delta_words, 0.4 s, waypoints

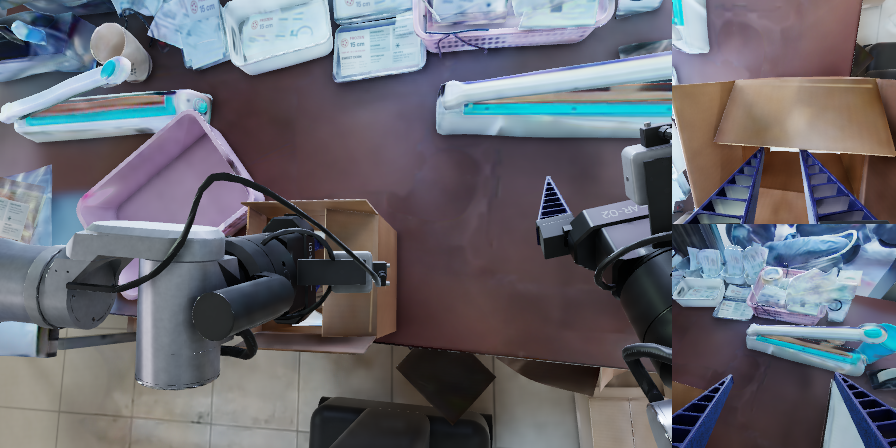R 138 556 132, -15 61 78, 98 -1 20, 103. L -185 643 53, 18 97 17, -2 18 -98, 37. Camera 900, -24 96 15, 97 25 0

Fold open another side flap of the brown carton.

L right 39 up 18 tipaway 0 close 1
